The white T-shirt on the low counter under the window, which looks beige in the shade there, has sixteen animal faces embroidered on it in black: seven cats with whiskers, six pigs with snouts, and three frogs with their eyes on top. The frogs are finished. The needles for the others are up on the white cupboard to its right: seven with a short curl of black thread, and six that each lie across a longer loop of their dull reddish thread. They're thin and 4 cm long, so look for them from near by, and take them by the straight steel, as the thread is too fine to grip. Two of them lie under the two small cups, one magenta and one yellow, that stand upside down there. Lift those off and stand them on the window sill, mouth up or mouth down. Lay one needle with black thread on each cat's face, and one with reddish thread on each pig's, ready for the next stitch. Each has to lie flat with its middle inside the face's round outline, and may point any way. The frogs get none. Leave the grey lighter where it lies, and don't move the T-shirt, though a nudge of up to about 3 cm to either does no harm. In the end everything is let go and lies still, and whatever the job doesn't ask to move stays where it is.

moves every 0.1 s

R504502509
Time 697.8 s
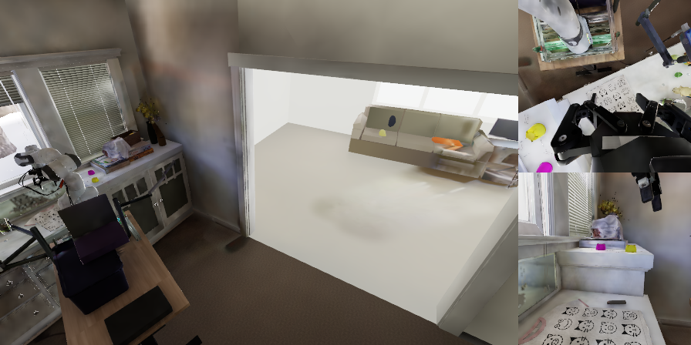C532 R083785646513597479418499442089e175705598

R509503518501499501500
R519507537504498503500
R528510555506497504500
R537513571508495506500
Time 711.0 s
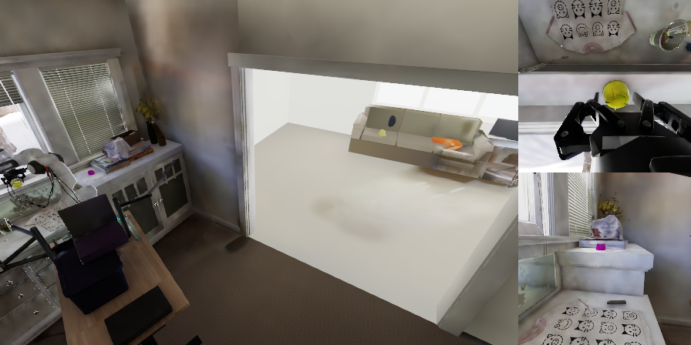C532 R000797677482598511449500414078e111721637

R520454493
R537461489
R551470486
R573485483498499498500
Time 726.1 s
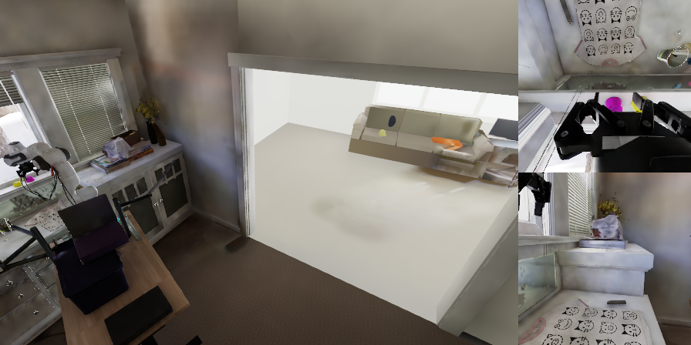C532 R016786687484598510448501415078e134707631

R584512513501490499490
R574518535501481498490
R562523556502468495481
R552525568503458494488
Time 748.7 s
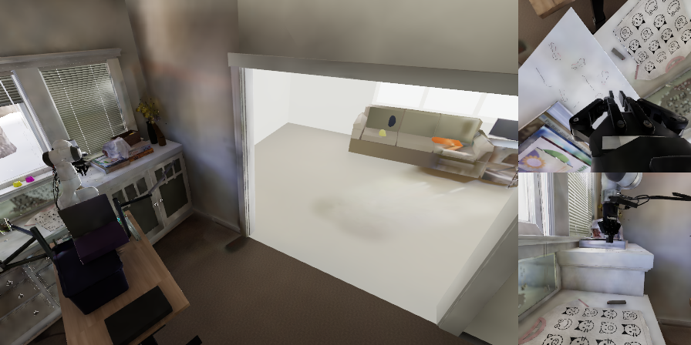C532 R092806730499600500406499467020e152703632

R522500498500497498500
R517499496500497498500
R514498495501497498500
R512498495501497498500
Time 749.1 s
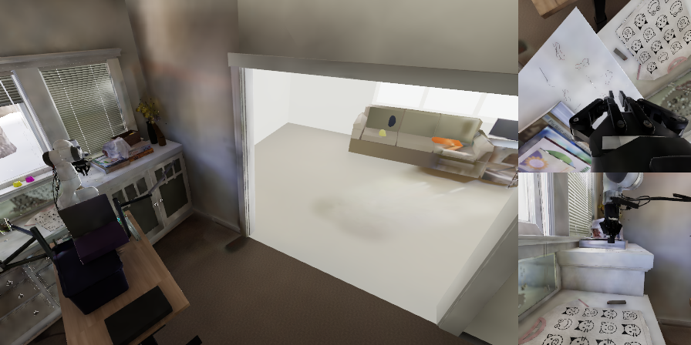C532 R094806731500600499406499467020e152703632

R512498494501497498500
R512498495501497498500
R512498495501497498500
R510498495
R507498496
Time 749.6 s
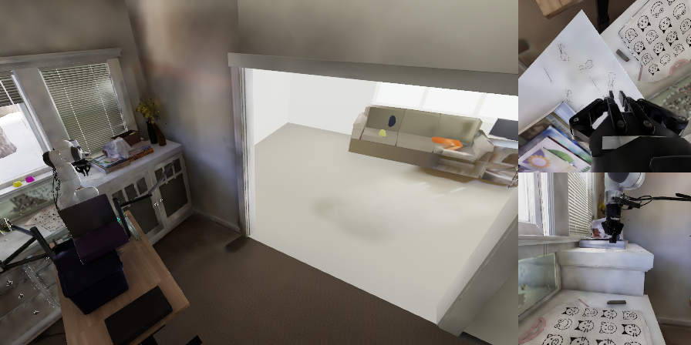C532 R096806730501600500406501465020e154703631

R503499497
hold
hold
R499501501
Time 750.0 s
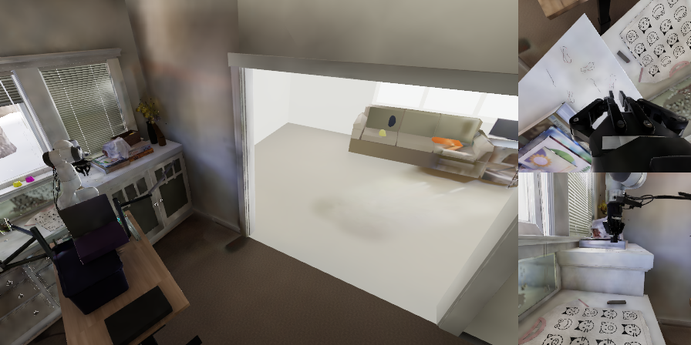C532 R097805729501600500407501464020e155703630

R499501502
R499501502
R499501502
R499501502
R499501502
R499501502
R499501502
R501508495
R503515489499500500500
R503515488
R503512489
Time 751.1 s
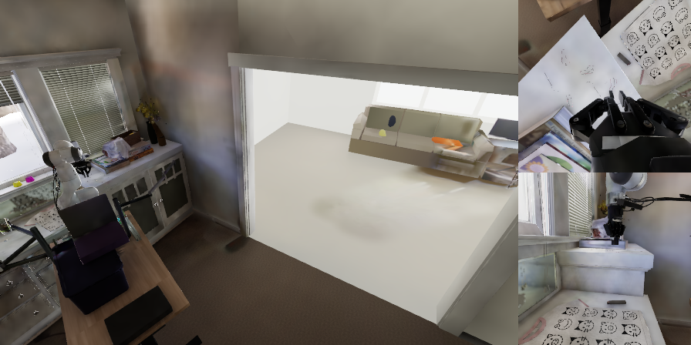C532 R098809727502600499407501464020e154703630

R501514493
R501518495
R500519496
R500520497
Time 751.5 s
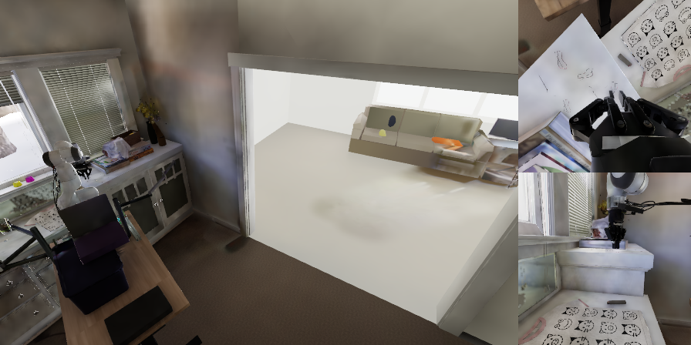C532 R098813726502600499407501463020e154703630

R499516499
R499513499
R499510500
R499508499
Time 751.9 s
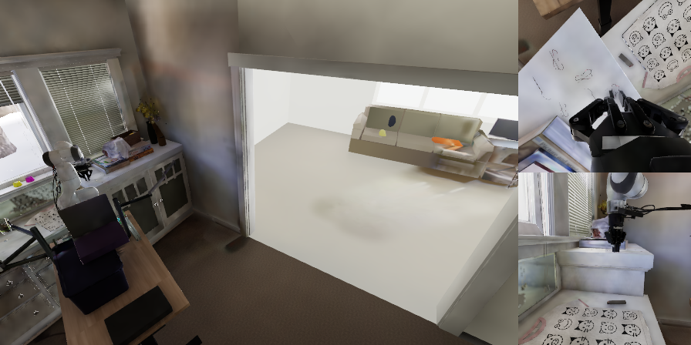C532 R098817726502600499407502463020e153703631

R499507499
R499508499
R499508499
R499509499
R499509499500500501492
R499510499500500501492
R500509498500500501488
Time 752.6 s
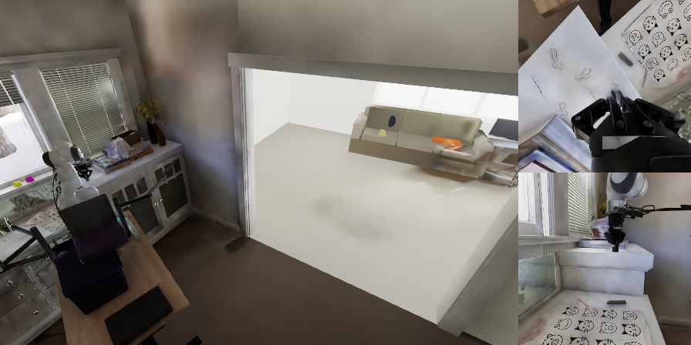C532 R098817726502600500407502463011e153703631

R501509498500500501494
R501508498500500501491
R502507498499500501495
R502507498499500501495
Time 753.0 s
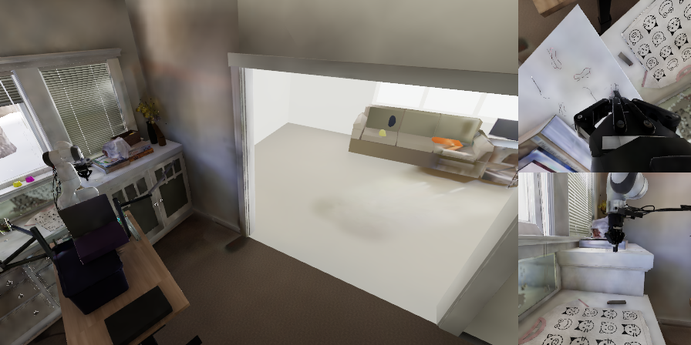C532 R098817726501600500407501463001e153703631

R502507498
R502499498
R502491498
R502480498
R502469497
R500462497
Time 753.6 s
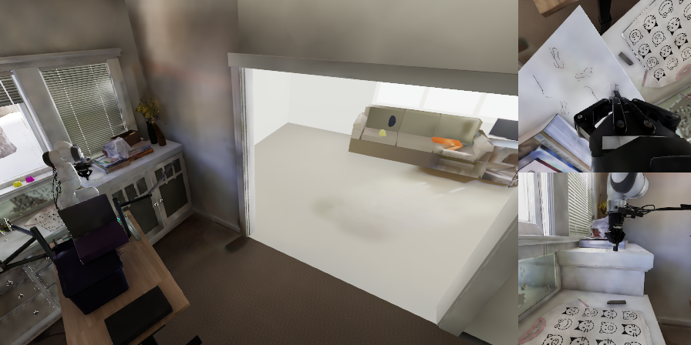C532 R098815726501600500407501463001e154703631

R500457496
R500462495
R500468495
R500477494
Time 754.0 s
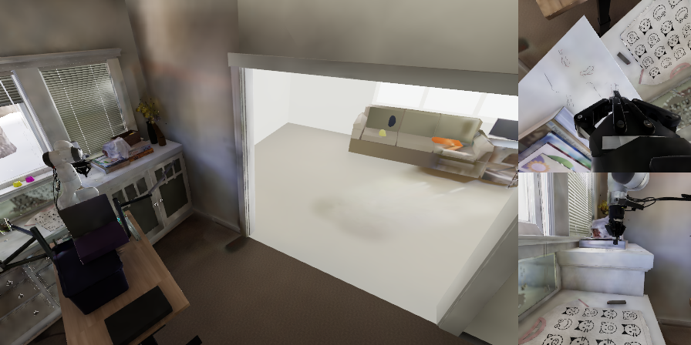C532 R098807727500600501407500464001e156702628

R500483495
R500487495
R500488495
R500488495
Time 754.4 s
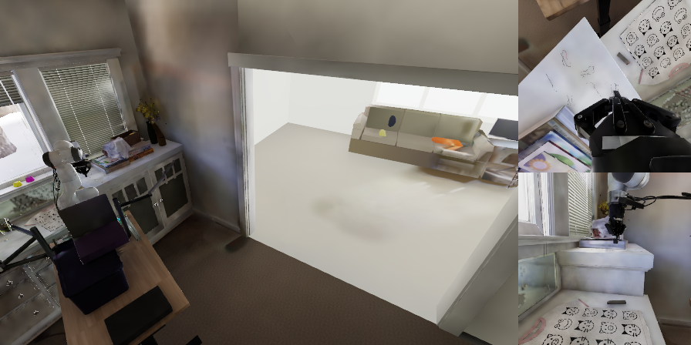C532 R098806726500600501407500464001e156702628

R500488495
R500489496
R500492497
R500495498
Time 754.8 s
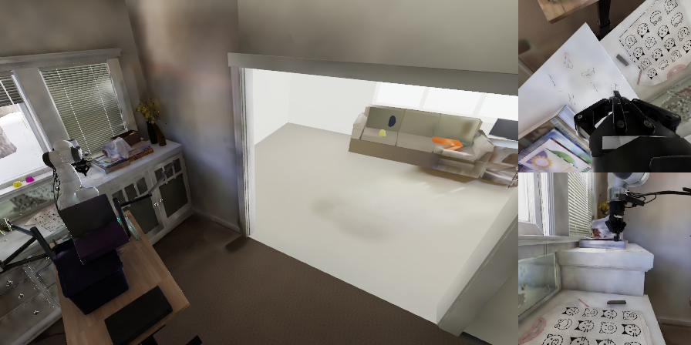C532 R098803726501600499407500463001e157702627

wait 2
R499502500
R499502500
R499502500
R499502500
R499502500
R499502500
R500502501
R500502501
R500502501
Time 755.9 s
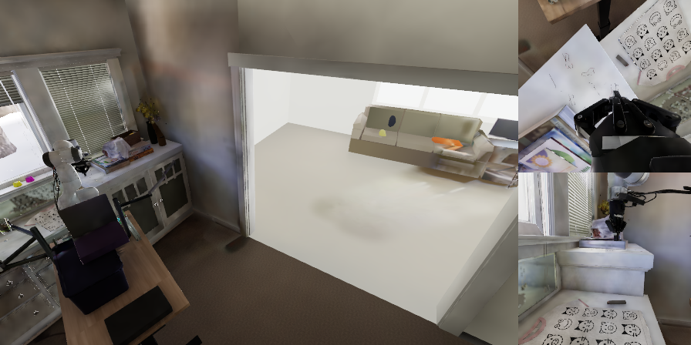C532 R098803725501600499407500463001e157702627

hold
hold
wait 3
R498500492
R496500482
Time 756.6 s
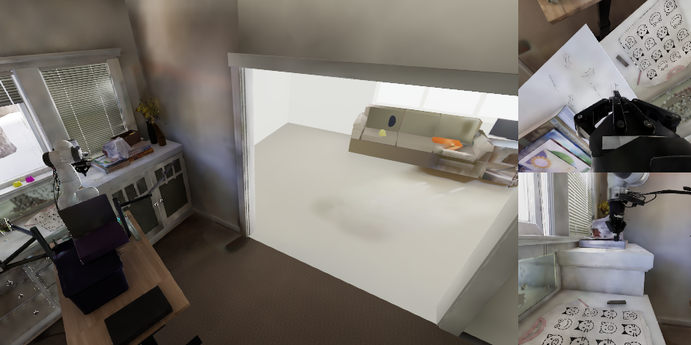C532 R098804725501600499407501463001e157702627

R492502462
R489504443
R487516427
R487527418503502501500
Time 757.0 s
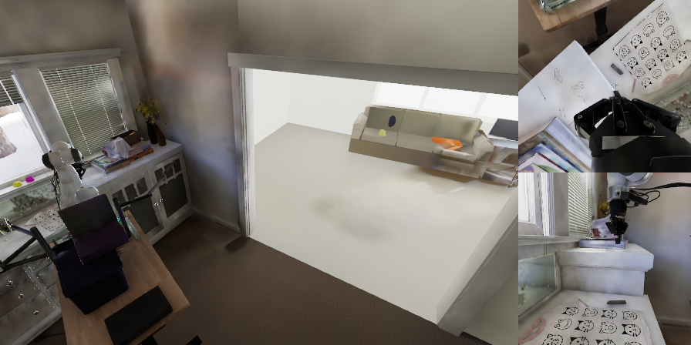C532 R094807711502600497408501462001e160702622

R490548424503502501500
R494563432504502501500
R496576442503502501500
R497582450503502501500
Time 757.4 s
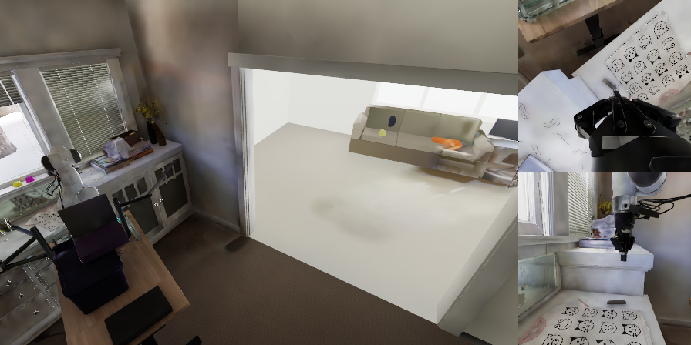C532 R091825691502600499408501461001e162701617

R496584454502502502500
R494585457501503501500
R494581465500503501500
R493577471500503501500
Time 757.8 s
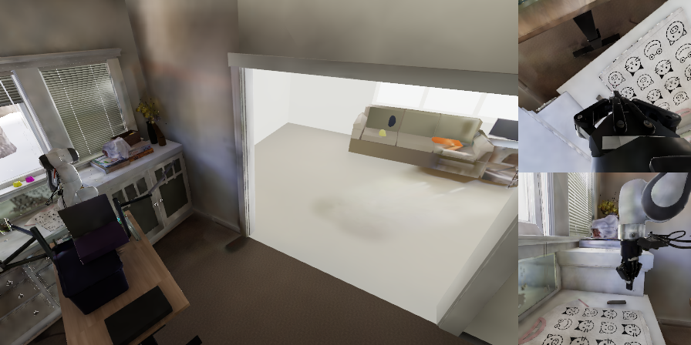C532 R091849679501600500408501461001e153702624

R494564482
R495553489
R496539495
R496528498
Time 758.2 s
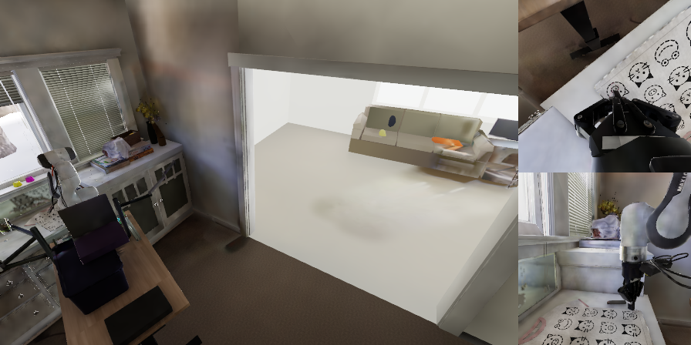C532 R091864675502600499408501462001e141706633

R495518500
R494512501
R494507502
R494504501
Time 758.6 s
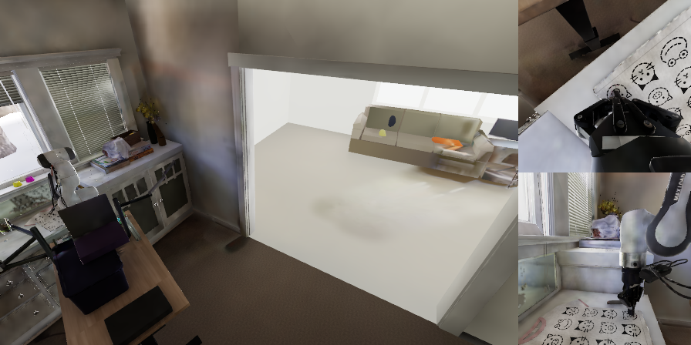C532 R091868675502600499408501462001e137707637

R495502501
R495501500
R496500500
R496500500
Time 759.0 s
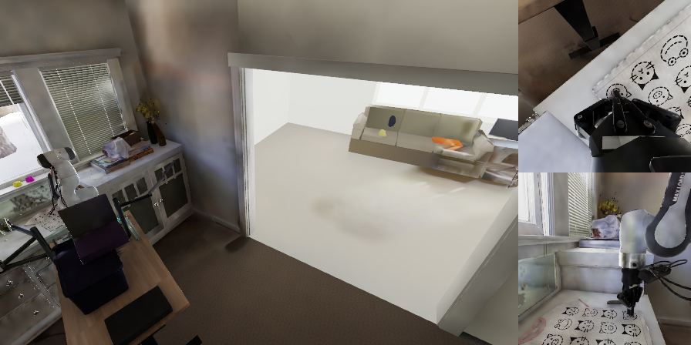C532 R090868675501600499407501463001e137708637

R497500500
R498500499
hold
hold
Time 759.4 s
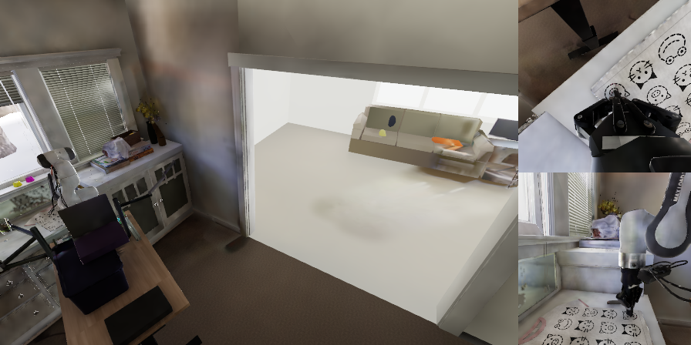C532 R089868675500600500407500464001e137708637

hold
hold
hold
R501499500500500500520
R501499500500500500520
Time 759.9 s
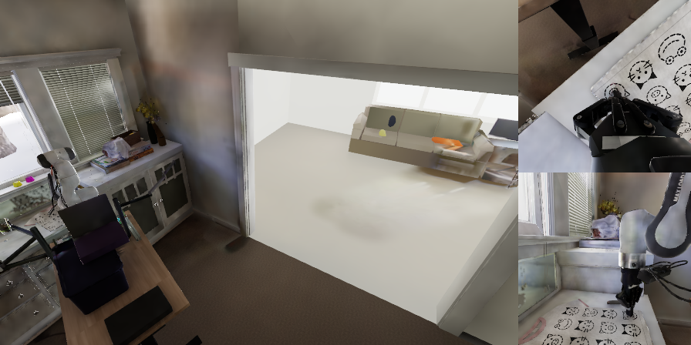C532 R089868675500600500407500464008e137708637

R501489501500498500516
R501479501500496500507
R500458507500490500500
R500439512500485499500
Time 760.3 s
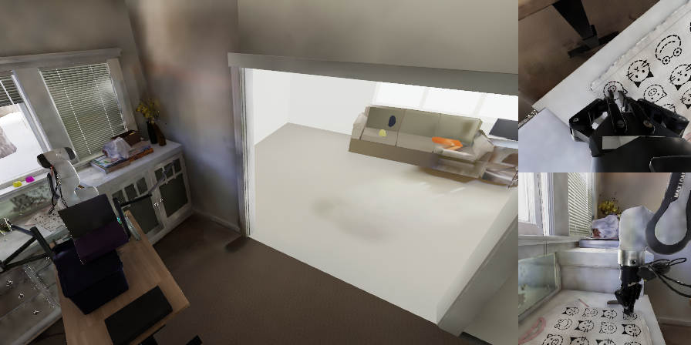C532 R088865676500600500408500460021e140706634

R499421525500477499500
R499409536500472500500
R499405543499466500500
R500405547499463500500
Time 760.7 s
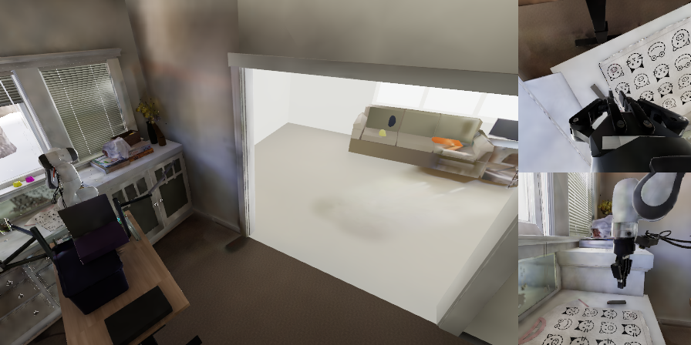C532 R085841686500600502422501437021e152702624

R499408548498460499500
R498412548498459499500
R495420554498458498500
R492428561498458498500
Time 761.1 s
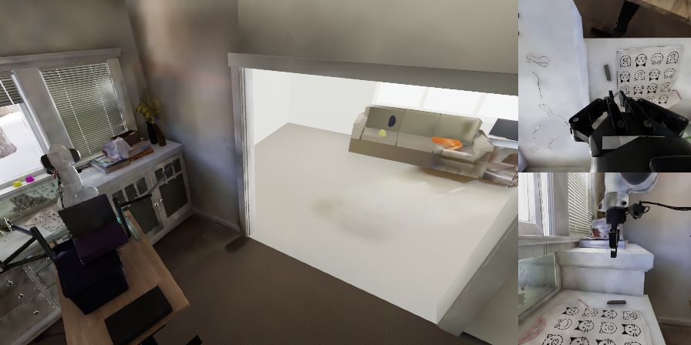C532 R083816702499600503452502412021e158702621

R489448572498461498500
R486467581497464498500
R486489578496470497500
R485503571496476497500
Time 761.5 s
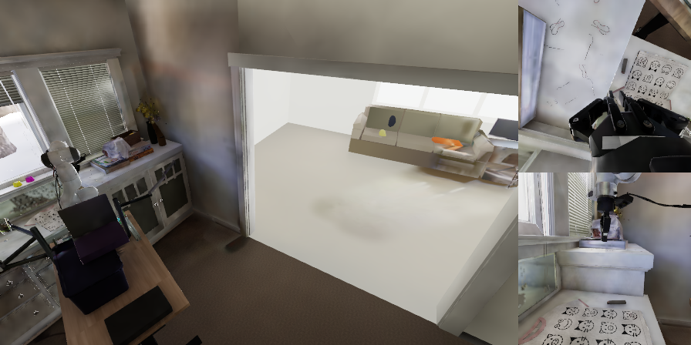C532 R081804723499600505483505402021e152703629

R485509554495483498500
R485507539495488499500
R488502524495491500500
R490497515495494501500
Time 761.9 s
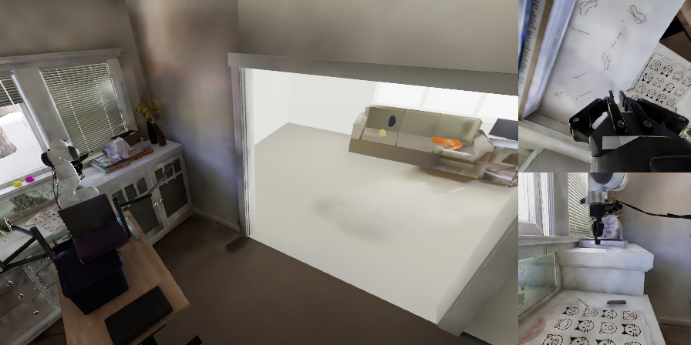C532 R078808736502600504494504400021e143707639

R493494507495495501500
R495493502496497502500
R496494499496497502500
R497495498496498502500
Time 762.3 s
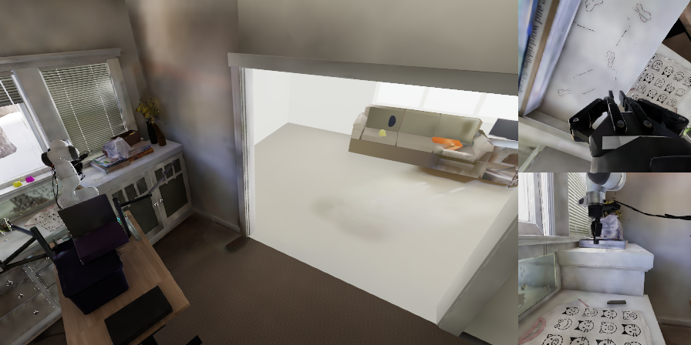C532 R077807738502600504495504400021e142707640

R497495497496498502500
R497495497496498502500
R498496499497498502500
R499497500
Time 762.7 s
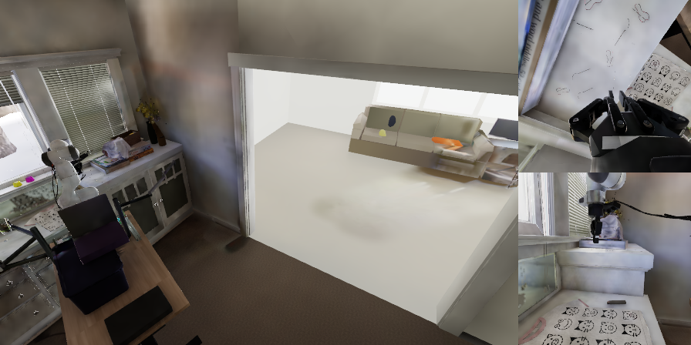C532 R076806737500600501497501400021e141707641

hold
hold
hold
hold
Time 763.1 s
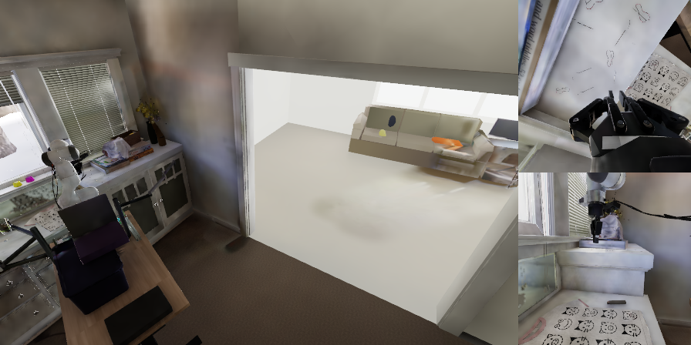C532 R076806737500600500498500400021e141708641

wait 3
R506507499
R513514498
R514522498
R513527499
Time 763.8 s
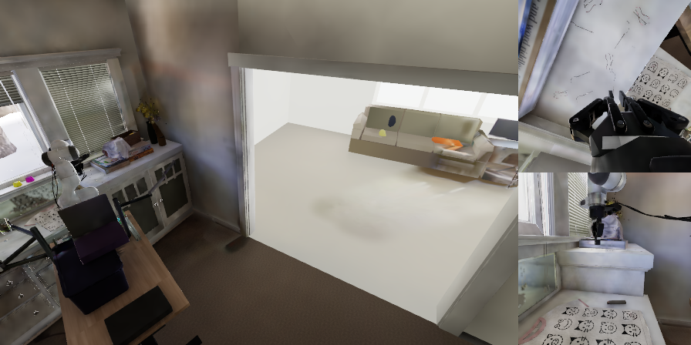C532 R079809737501600499497499400021e141708641

R507526500
R503524500
R501519501
R500515501
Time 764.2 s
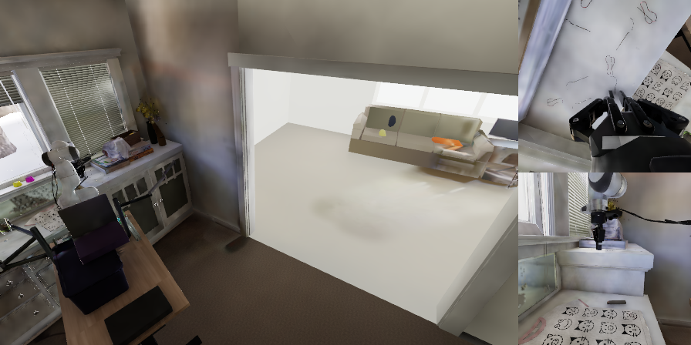C532 R080815736502600499497499400021e140708642

R500511501
R500510501
R500508501
R500509501
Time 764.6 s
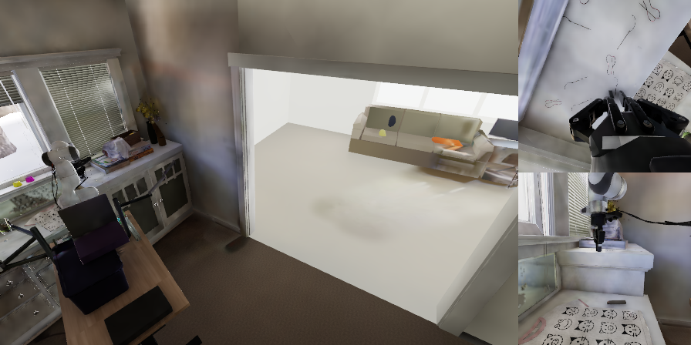C532 R080816737502600499497499400021e140709643

R501509500
R501509500
R501510500502500501492
R501510500502500501492
R501510500501500501487
R501509498501500501493
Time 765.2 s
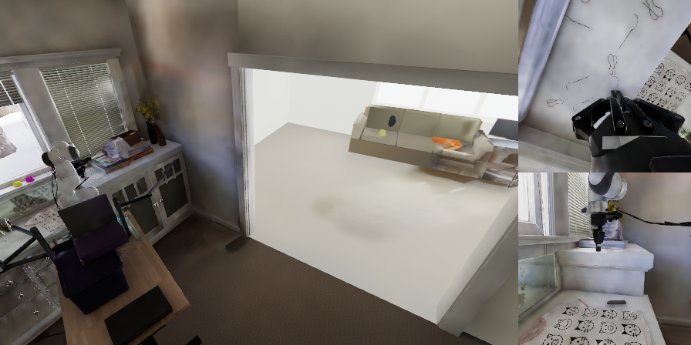C532 R080817737501600500497500400010e140709643

R501509497500500501490
R502508497500500500495
R502508497500500500495
R502507498
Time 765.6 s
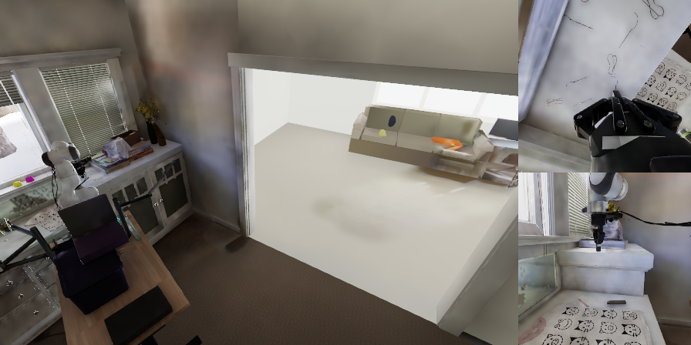C532 R080817737500600501497501400002e141708642

R502499498
R502491498
R502480498
R502469498
R502461498
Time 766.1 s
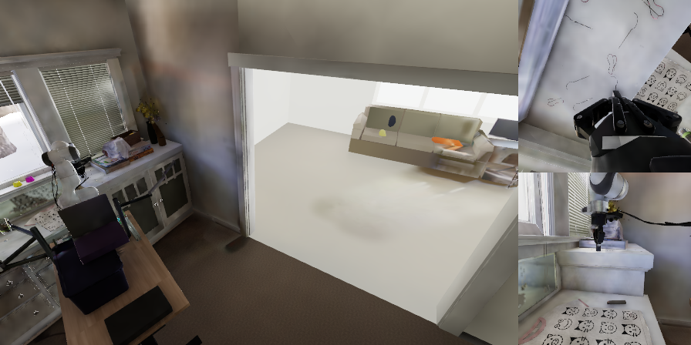C532 R079816737499600501497501400002e141708642

R502454498
R502456498
R502461498
R503470498
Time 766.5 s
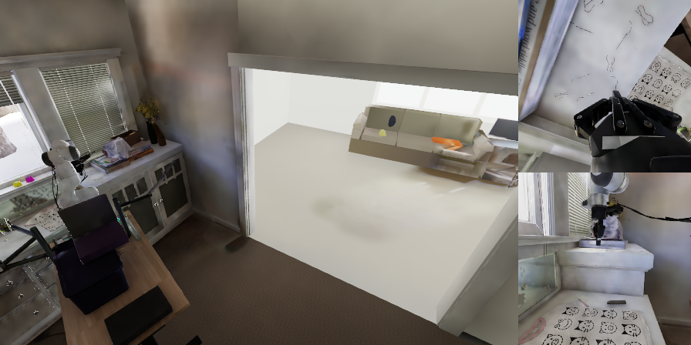C532 R079809737498600501497501400002e143707640

R503477498
R503481499
R503482499
R503482499
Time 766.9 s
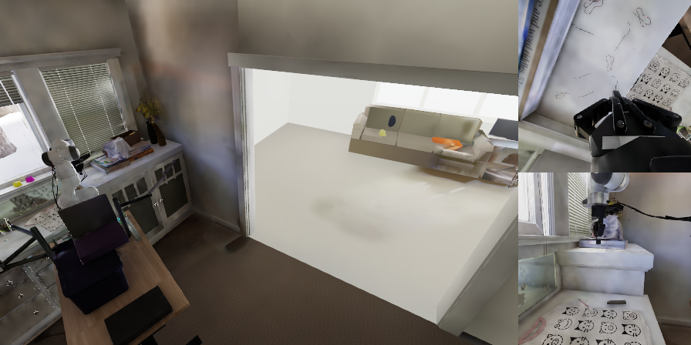C532 R079807737498600501497501400002e143707640

R503483499
R503488499
R503494499
R502499499
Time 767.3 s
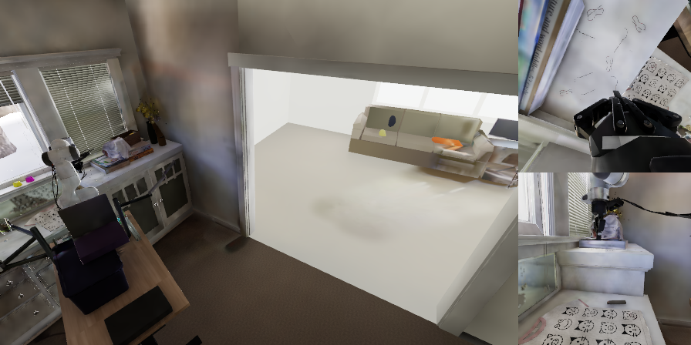C532 R080803737499600501498501400002e144706639

R501503499
R500503500
R499503500
R499503500
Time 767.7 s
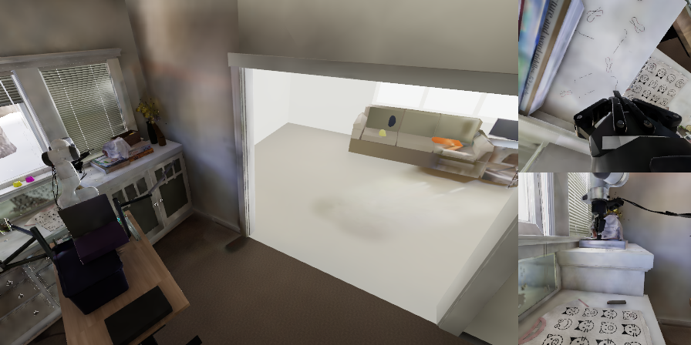C532 R080803737500600501497501400002e144706639

R500503500
R500503500
R500503501
R500502501
